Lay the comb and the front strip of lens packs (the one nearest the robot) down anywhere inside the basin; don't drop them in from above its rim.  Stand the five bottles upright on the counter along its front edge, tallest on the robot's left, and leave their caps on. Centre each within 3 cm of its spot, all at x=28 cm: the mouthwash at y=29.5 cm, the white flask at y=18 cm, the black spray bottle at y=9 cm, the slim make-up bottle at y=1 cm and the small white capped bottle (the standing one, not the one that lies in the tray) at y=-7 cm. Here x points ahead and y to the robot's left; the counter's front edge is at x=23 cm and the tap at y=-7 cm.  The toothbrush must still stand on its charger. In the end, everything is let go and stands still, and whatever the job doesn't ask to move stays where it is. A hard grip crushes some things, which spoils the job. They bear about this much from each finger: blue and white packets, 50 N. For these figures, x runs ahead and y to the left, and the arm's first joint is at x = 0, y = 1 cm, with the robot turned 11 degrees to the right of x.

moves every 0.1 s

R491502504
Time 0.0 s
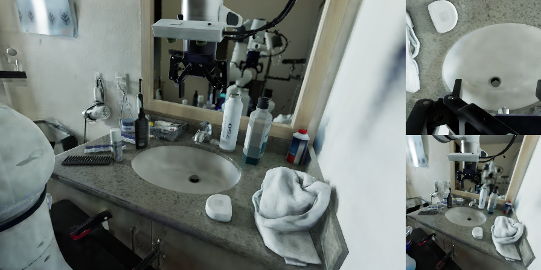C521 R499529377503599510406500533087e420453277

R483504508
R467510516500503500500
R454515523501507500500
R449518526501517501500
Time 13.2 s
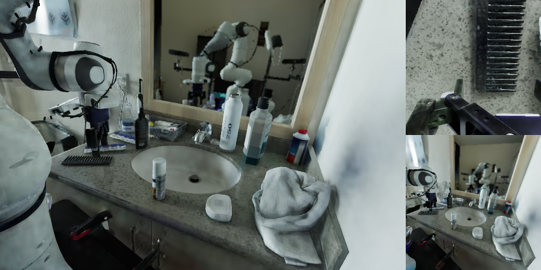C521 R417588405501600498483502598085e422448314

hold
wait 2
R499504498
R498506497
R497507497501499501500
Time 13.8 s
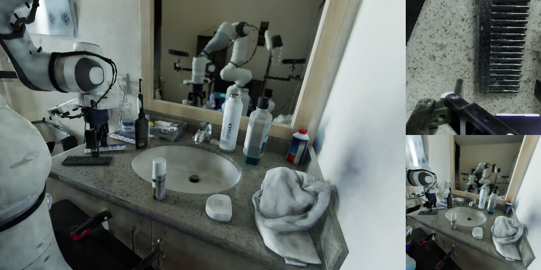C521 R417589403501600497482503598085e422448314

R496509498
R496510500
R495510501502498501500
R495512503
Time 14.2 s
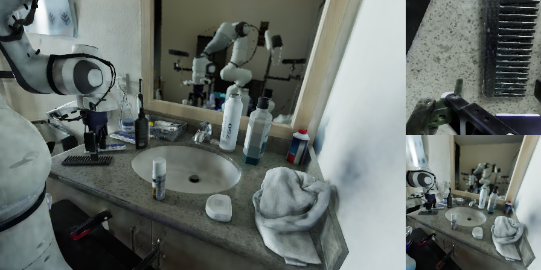C521 R417590402502600497481504598085e422449314

R495513504
R495514504
R495515505
R495515505
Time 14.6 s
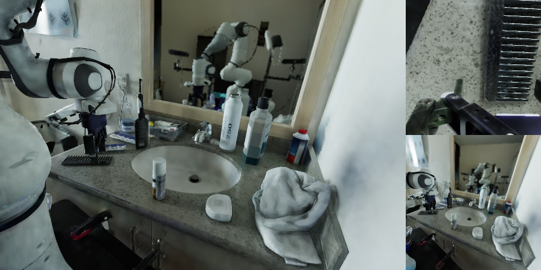C521 R416593401503600497480503598085e423449316

R496515506
R496515506
R495515506
R495515506
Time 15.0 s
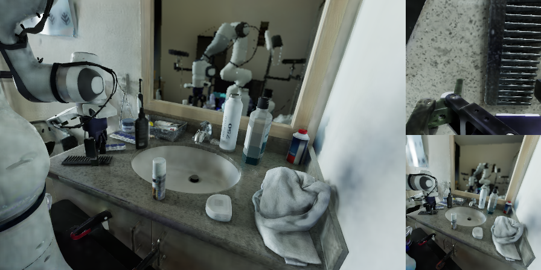C521 R417595401503600497480504598085e425449319

R495513505501500503500
R495512505501500503500
R495510506502500503500
R495509506502500502500
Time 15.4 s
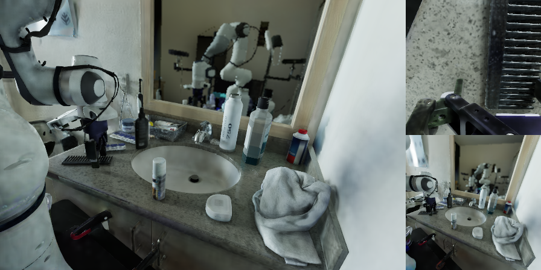C521 R417597402503600497480503598085e426449321

R500500500500500500500
R500500500
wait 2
R500498500
R500495501
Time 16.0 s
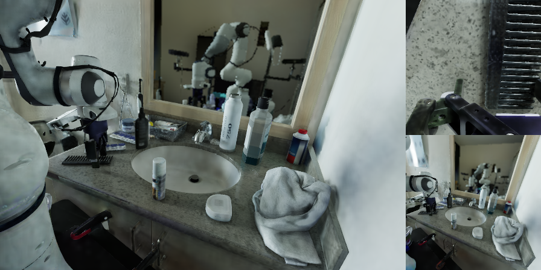C521 R417597402503600497480503598085e426449321

R499495503
R498494507
R497496508
R497498509
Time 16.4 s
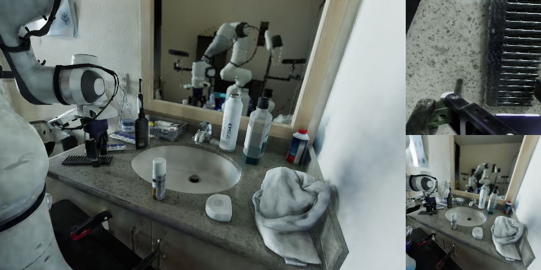C521 R417596402504600497480504598085e426449321

R497499507
R497500506
R497500506
R497500506
R497500506
R497500506
R497500505
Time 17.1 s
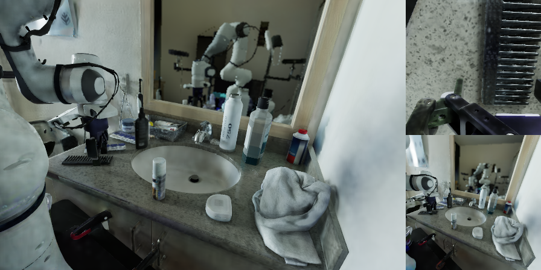C521 R417595403504600498480503598085e426449321

R497501504
R497502502
R498502501
hold
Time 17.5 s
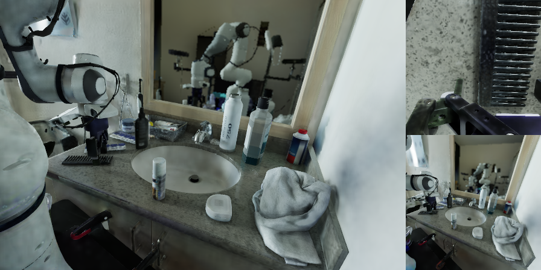C521 R416596404503600497480504598085e427449322

hold
hold
R501501500
R501502500
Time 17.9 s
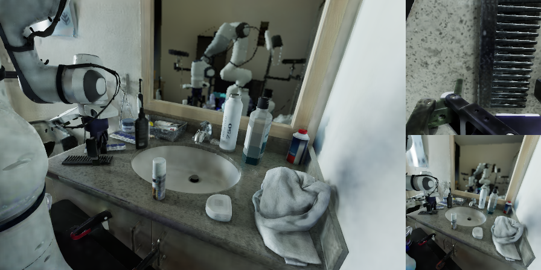C521 R416596404503600497480504598085e427449323

R501503500
R500504500
R500505500
R500505501
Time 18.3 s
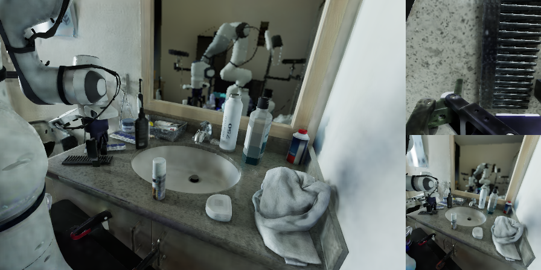C521 R416597403503600496480505598085e428450323

R499505502
R499505502
R499505503
R499506502
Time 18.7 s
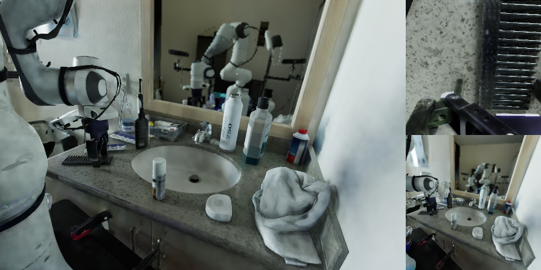C521 R417598403504600496480505598085e429450324

R499507501
R500500500500500500500
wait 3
R500501500501500502500
R500501500503500504500
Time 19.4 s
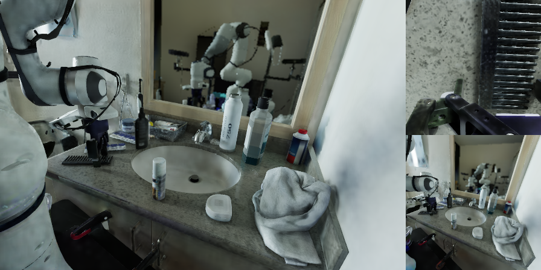C521 R417598404504600496480505598085e429450324

R500501500503500504493
R500501500503499503493
R501500499503499502491
R502502496
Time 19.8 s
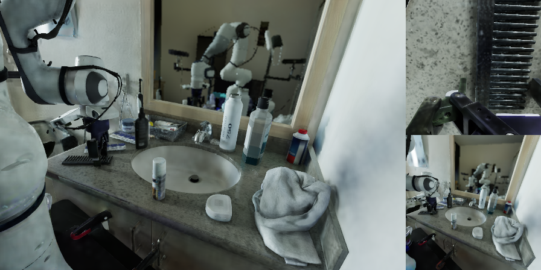C521 R416597405501600497481503598076e429450324

R502501496502499501493
R502502495
R502501495501499500493
R502502493
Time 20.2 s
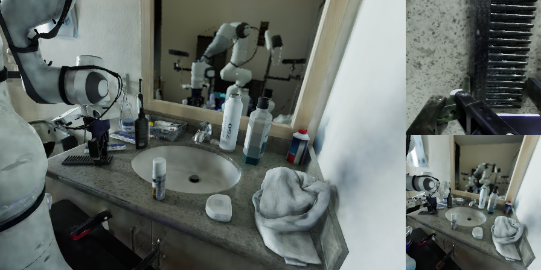C521 R416597406500600498480502598068e429450324

R503502493500500500494
R503502491
R503502491500500500494
R503502491
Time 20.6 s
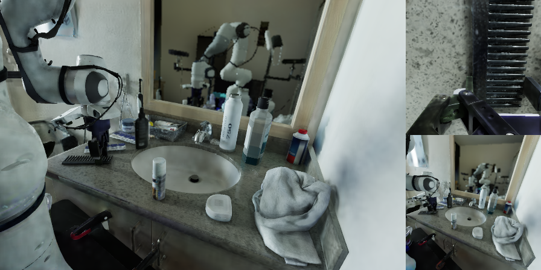C521 R416596406499600499481501598063e428450324

R503502491499499499493
R503502490499499499495
R502501491499499499460
R501500492499499499460
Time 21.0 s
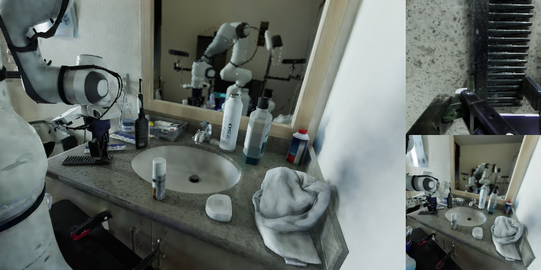C521 R416596405500600499480501598061e428450323

R501500493499500499460
R501500493
R500500494
R500500494
R500500494
R500500494
R500500494
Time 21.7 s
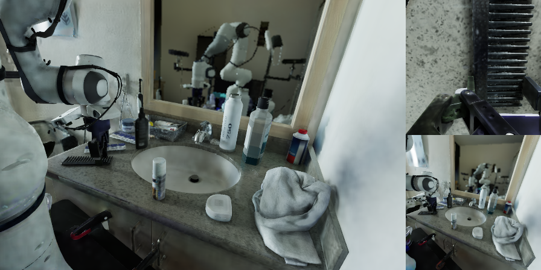C521 R417596405500600499481501598061e427449322

R500500496
R500501497
hold
hold
R501491499
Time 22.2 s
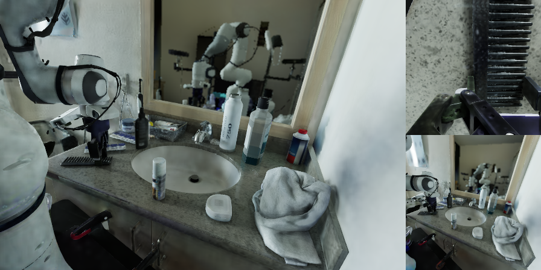C521 R417596404500600498481502598061e427449321

R502481499
R515473500
R528466504
R551467505503499498490
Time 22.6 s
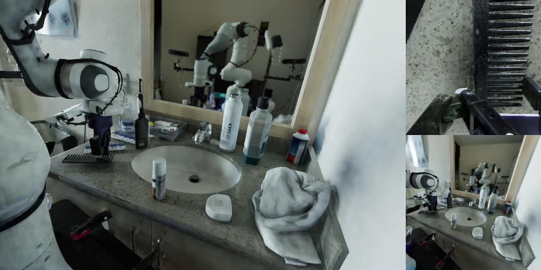C521 R421592402499600496481504598061e424449317

R568471505503500498490
R580478503503504499490
R587483503502507499490
R589487504502510499490
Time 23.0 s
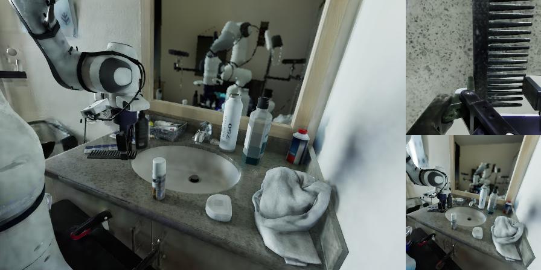C521 R444586401499600498486502599061e424448312

R590489507501512499490
R590493512501513499490
R591498518501513499490
R591508522501514500490
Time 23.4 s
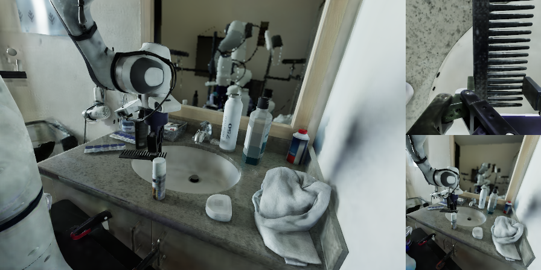C521 R470584401501600499500501600061e431448315

R591517525501514501490
R583532527501515501490
R577543529501515500490
R560559528502513500490
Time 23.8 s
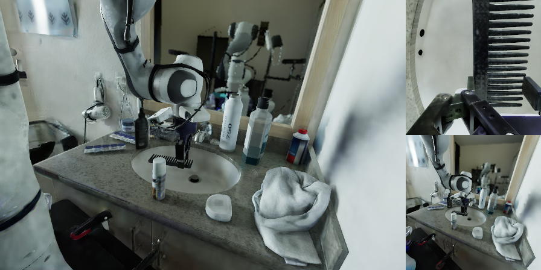C521 R492592403500600498514502599061e447452325

R547569527502512500490
R533571524502509500490
R523567523502506499490
R517557522503504498490
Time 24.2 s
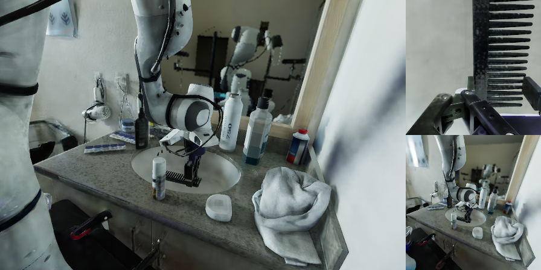C521 R499611404498600497522503598061e462460336

R513547522503502498490
R512536520503501498490
R513528519503501498490
R513522518503501497490
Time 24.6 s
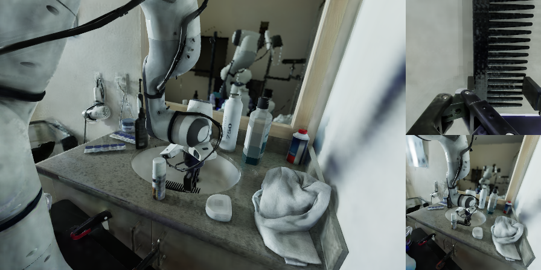C521 R499622405498600497522503597061e468467343

R513519517503501497490
R512515517502501497490
R512513517502501497490
R512509517503501497490
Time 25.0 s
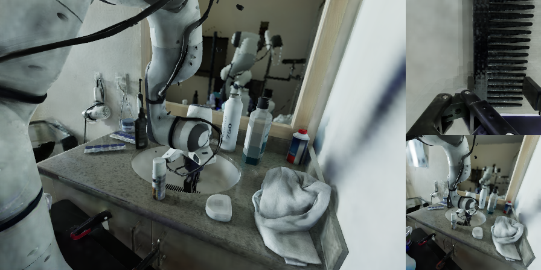C521 R499626405498600497523503597061e469469345

R512507516503501497490
R511505515503501497490
R511504515503501498490
R511503515503501498490
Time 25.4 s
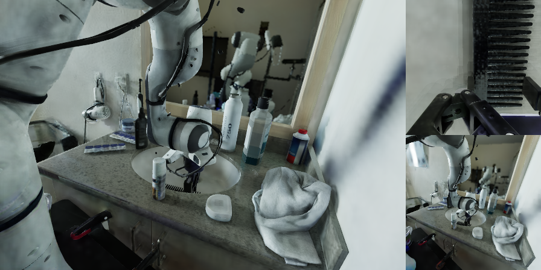C521 R500627406498600497523503597061e470470346

R511503515503501498490
R509503513502501498490
R506503508
R503502504
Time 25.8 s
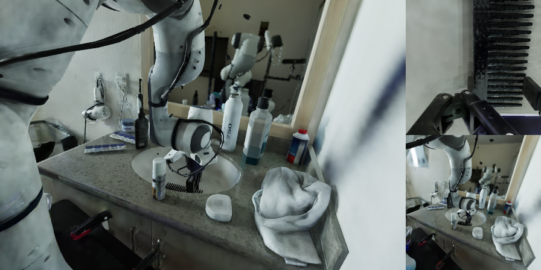C521 R502627409500600499524501597061e471471347

R502501501
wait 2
R499498499
R499498499
R499498499
R499498499
R499498499
R499498499
R499498499
R499498499
R499498499
R499498499
R499498499
R499498499
R499499499
R499499499
R498499498
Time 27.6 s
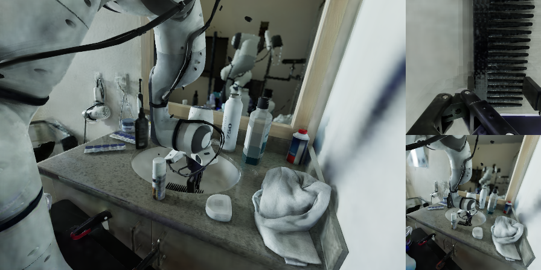C521 R502627410500600500524500597061e471472347

R498499498500500500518
R499499498500500500518
R499489499500500500518
R500479500500500500512
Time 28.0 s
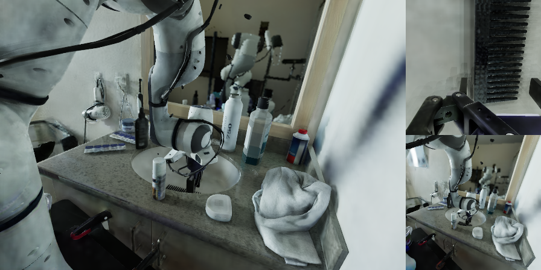C521 R502626410501600500524500597077e470470346

R499460499
R498444498
R497426496499503502500
R498414494499505502500
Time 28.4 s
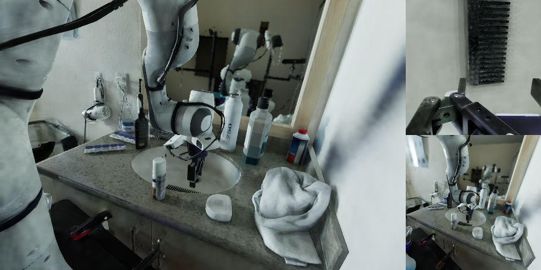C521 R503611411502600500526500597079e463463340

R497408493500508502500
R495406494500510502500
R488410503500511502495
R483414512500512502495
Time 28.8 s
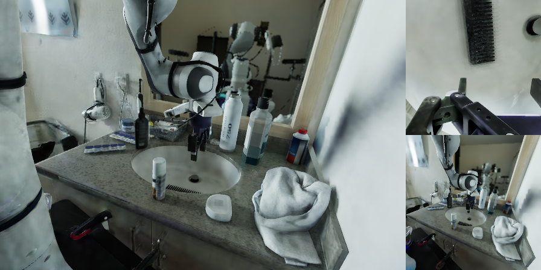C521 R502583412502600500536499593075e450453327

R474426532500513502493
R468436549500513503500
R461451564500513503495
R458462572500514504500
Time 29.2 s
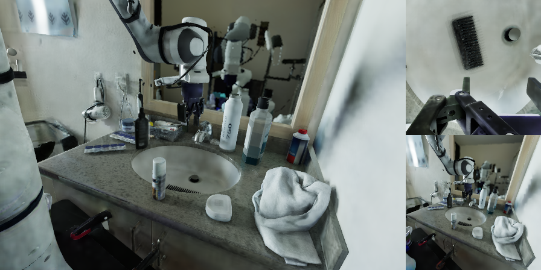C521 R492562423504600501548497588069e442450323

R456472576499514505495
R456479579499514505500
R453489579498512504495
R450495577498510504500
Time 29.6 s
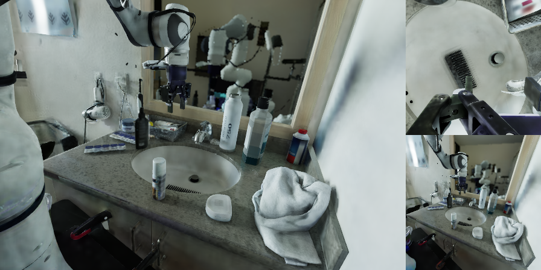C521 R475553443503600502559497581064e442452330

R443504565498507504500
R438510553498505504500
R440514536498503503500
R443516525498502503500
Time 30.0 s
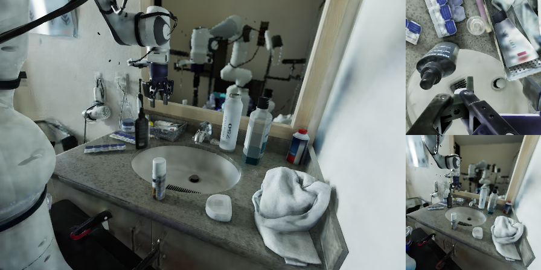C521 R455554455502600501563498578063e442455338

R454515517498501502500
R462513514
R474513513
R482513512
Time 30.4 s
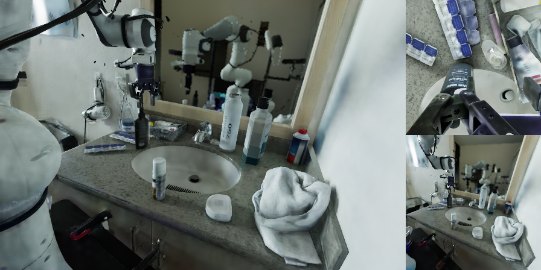C521 R442557456502600500563499578063e440456340

R491512511
R497510511
R499508511
R500507511
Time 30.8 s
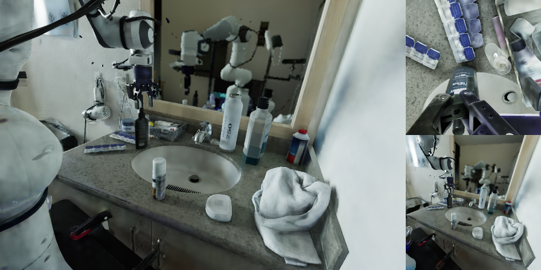C521 R441558456502600499563499578063e440457341

R500506511
R500506511
R500505511
R500504509
R500502507
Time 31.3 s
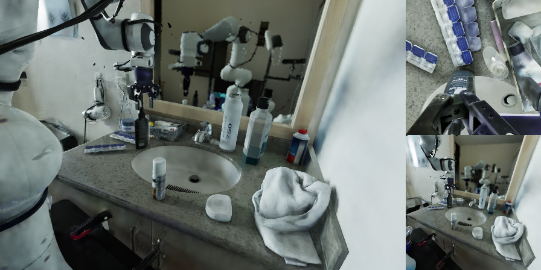C521 R440560458501600500563500577063e441458343

R500500504
hold
R501498499
R501498497
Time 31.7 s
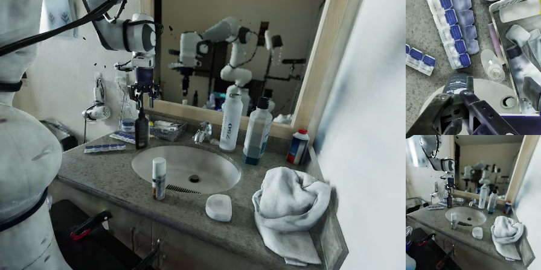C521 R440560459500600500563500577063e442458344

R501499497
R500499497
R500499497
R500499497
R500499497
R500499497
R500499497
R500499497
R500499497
R500499497
R500499497
R500500497
R500500497
R500500497
R500501498
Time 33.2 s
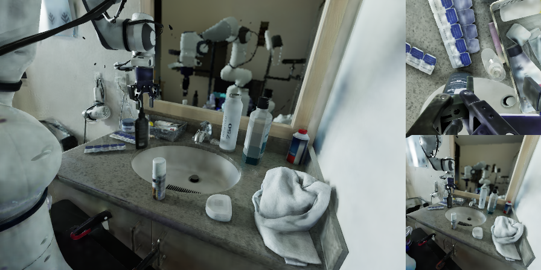C521 R440559459500600500563500577063e441458344

hold
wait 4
R503509501
R504518502
R505530503
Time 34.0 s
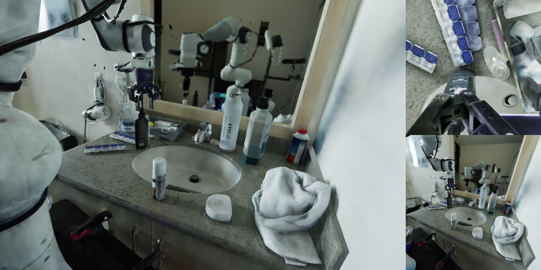C521 R441561457501600499563501577063e442458344

R504540506
R502543508
R500543509
R499535510
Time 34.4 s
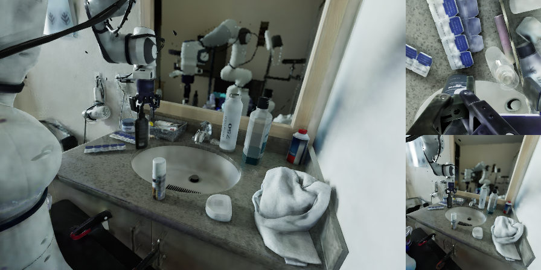C521 R442572456501600498563501578063e443460346

R498528510
R498521510
R498517510
R498514510
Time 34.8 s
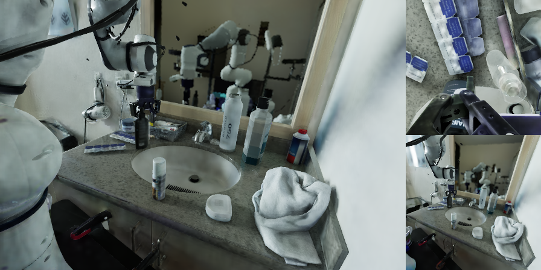C521 R442577457500600498563501578063e444461349

R498512509
R498510509502501500460
R498507509502501500460
R498506509502501500460
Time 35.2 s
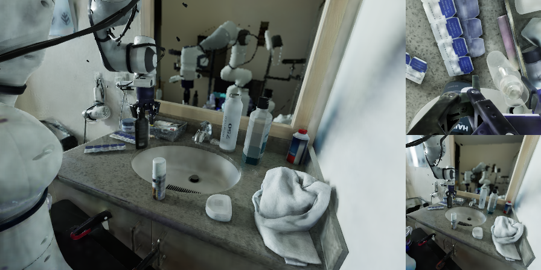C521 R442578457500600498563501578045e444462349

R499506509502501500460
R499506508501501500460
R499505506501500500469
R499505506500500500470
